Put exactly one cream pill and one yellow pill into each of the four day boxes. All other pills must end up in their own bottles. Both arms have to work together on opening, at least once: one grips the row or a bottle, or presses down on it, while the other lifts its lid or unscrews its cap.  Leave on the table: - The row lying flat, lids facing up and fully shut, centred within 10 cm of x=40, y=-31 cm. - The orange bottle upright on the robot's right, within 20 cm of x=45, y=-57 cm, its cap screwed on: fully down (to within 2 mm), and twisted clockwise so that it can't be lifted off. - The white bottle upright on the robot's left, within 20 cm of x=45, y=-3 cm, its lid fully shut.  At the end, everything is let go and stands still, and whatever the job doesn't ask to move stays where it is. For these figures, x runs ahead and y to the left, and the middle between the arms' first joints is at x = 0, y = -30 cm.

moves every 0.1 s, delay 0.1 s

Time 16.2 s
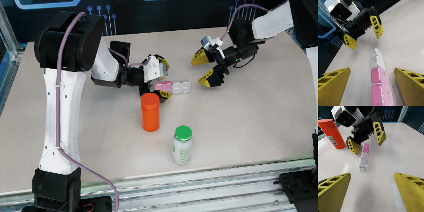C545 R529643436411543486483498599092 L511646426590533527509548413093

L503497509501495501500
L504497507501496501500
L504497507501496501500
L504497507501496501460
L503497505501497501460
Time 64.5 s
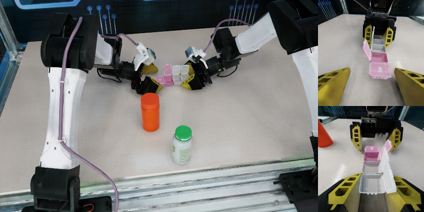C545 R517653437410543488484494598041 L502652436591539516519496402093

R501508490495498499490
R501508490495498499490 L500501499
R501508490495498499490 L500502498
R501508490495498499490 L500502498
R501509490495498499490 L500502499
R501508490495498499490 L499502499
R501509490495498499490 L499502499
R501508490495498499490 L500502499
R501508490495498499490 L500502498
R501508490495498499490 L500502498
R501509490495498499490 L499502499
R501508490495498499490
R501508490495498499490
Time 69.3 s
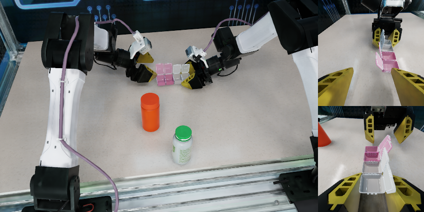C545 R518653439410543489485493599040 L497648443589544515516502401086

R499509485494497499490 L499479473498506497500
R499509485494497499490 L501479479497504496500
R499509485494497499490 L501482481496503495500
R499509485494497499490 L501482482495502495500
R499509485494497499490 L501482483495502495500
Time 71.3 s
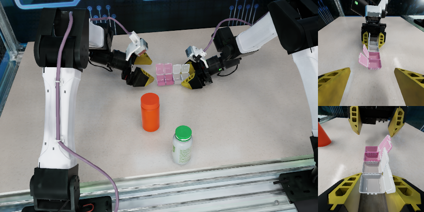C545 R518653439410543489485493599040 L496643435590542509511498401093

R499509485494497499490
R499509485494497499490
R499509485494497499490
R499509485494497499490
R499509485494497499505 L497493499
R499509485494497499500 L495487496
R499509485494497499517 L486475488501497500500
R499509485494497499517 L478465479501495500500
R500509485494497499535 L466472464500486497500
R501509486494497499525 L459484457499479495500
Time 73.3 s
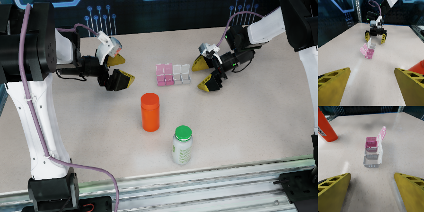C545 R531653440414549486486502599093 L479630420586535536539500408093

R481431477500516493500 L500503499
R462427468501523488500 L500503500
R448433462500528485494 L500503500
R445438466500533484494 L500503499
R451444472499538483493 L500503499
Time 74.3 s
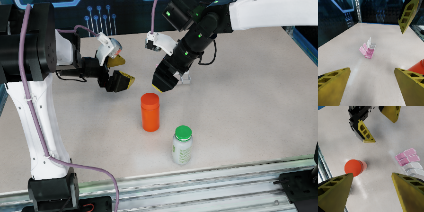C545 R500618398451585518538503592082 L479630420586535536539500408093

R491514482495527489500 L500502500
R493524487496519494500 L500502500
R492515494499513501500 L500502500
R489508498500509505500
R486500503500507507500
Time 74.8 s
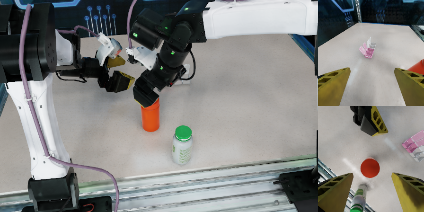C545 R497624387471593523557497582082 L479631420586535536539500408093

R483494506501505509500
R482491508501504510500
R482491508501503509500
R482492507501503509500
R482491507501503509500
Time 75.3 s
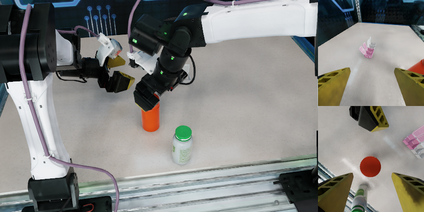C545 R498625386473593524560497580082 L479631420586535536539500408093

R484492507501502508500
R487492506501501507500
R490493504500501505500
R493493503500500504500
R496495502
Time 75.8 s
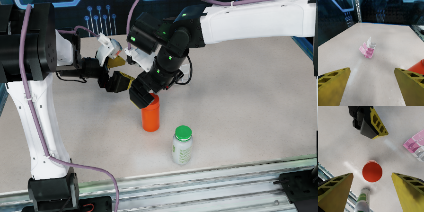C545 R494624388468591526562499579082 L479631420586535536539500408093

R499498501
hold
hold
R501502499
R501504500
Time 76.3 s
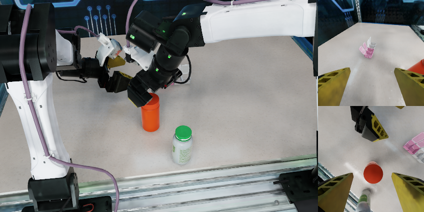C545 R493624388466590526562500579082 L479631420586535536539500408093

R501511501
R502518501
R504524500
R506527500
R505522500
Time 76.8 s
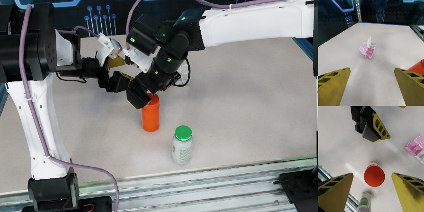C545 R493626388465590526561501579082 L479631420586535536539500408093

R504518501
R504514501
R505513500
R507513500499500497500
R507513499499500496500
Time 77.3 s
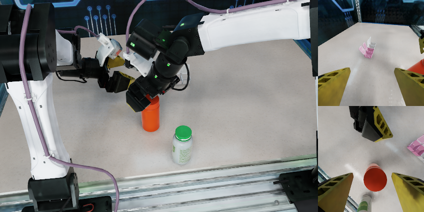C545 R492628388463589527561502579082 L479631420586535536539499408093

R508513499499500496500
R508513499499500496500
R507511499499500497500
R505506500
R502502501
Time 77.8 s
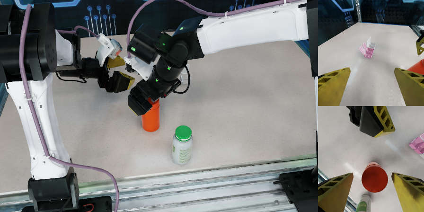C545 R493631388466590526561501579082 L479631420586535536539499408093

hold
hold
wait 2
R500500500500500500460
R500499500500500500460
R500500500500500500470
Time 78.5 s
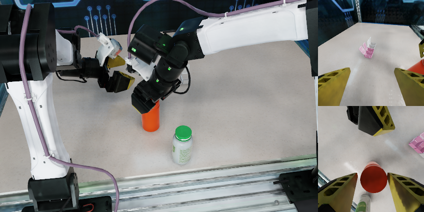C545 R494632388466591526562501579057 L479631420586535536539499408093

R500500500500500500482
R500500500500500500483
R500500500500500500483
R500495500
R500491500
R502480502499502501490
R504471503498504502490
R512468510494513505490
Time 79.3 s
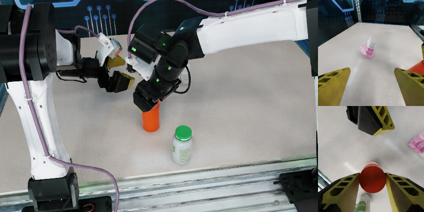C545 R494631388467591525562501579051 L479631420586535536539499408093

R519471516490522509490
R529476521486532512490
R533474523484537516490
R535475521483540518490
R533476520483541520490
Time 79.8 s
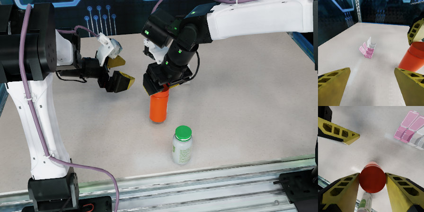C545 R503629397467592524583515554051 L479631420586535536539499408093

R528477520484541521490 L505502494501500499500
R524477520485540521490 L509503488501500497500
R516476516489532519490 L522507471504500491500
R509476511492524516490 L533508457506500487500
R502477503496514512490 L543502451511501483500
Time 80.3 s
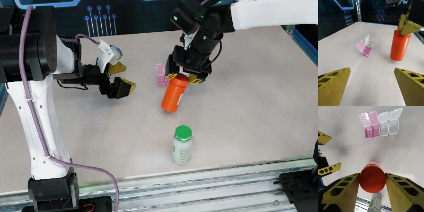C545 R516628406465591523593535505051 L481636414587533536540494408093

R498478499498508510490 L546488457518500482500
R497479497500504508490 L536479472521499484500
R498479498502503507490 L530483474518498485500
R499479498502502506490 L525485481514498489500
R499478499503502506490 L520481494513497492500
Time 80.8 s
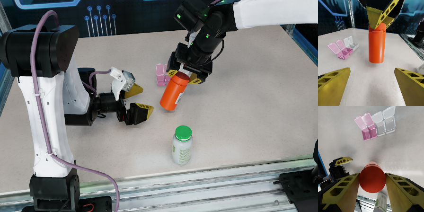C545 R516628407462590522592540495051 L495641398592517534536491407093

R499480499503501505490 L522478510513495495500
R499487499502501503490 L526483516510494497500
R499497500 L531489519507494498500
R499503500 L531491523506493499500
R499503500 L523493521505492499500
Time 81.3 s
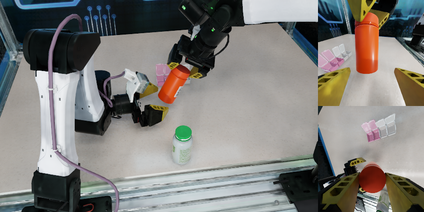C545 R516622406458587525589545495051 L506639398594510532532496405093

R499503500 L516494517504492499500
R499503500 L507495512503492499500
R499503500 L503495510503493499500
R499503500 L501494508503494499500
R499503500 L501493507503494499500
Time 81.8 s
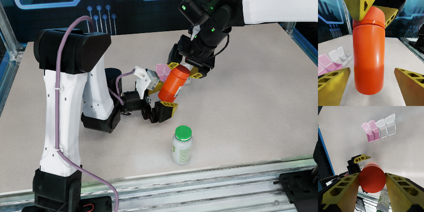C545 R516622406458587525589545495051 L511639402594510534534497406093

R500503500 L501493506503494499500
R500503500 L501494506503495499500
R500503501 L501493504504496499500
R500503501 L500494503503497499500
R500503500 L500496502503498499500
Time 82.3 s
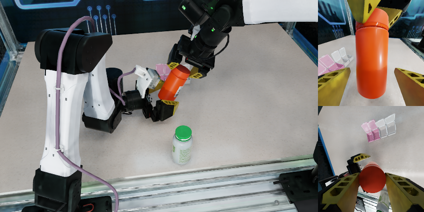C545 R516622406458587525589545495051 L512638403592509537537498407093

R500503500 L500498500
R500502500
R500502501 L500502498
L500503497
L499504497
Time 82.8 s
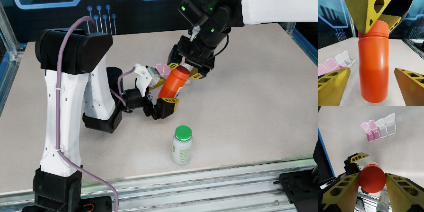C545 R516623406458587525590544495051 L512636404592507539539501408093

L499504497
L499504497
L500502498
hold
hold
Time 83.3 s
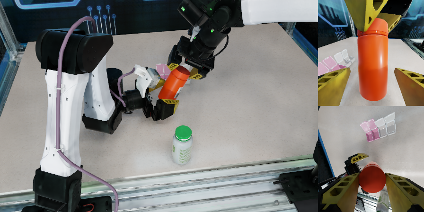C545 R516623406459588525590544494051 L512637404592508539539500408093

hold
L500500499499500500460
L500500500499500500460
L500500500499500500461
L500500500500500500482
L500500500500500500485
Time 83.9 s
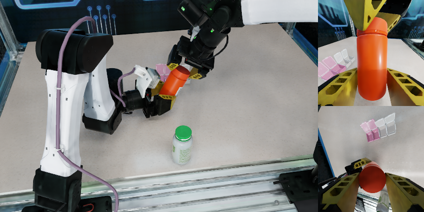C545 R516623407458587525590544495051 L512637404592508539539500408052

L500500500500500500485
L500500500500500500485
R500499499503493501490
R500499499506487502490
R500499499512475505490
R500498497517466507490
R500496497521459508490 L501497500
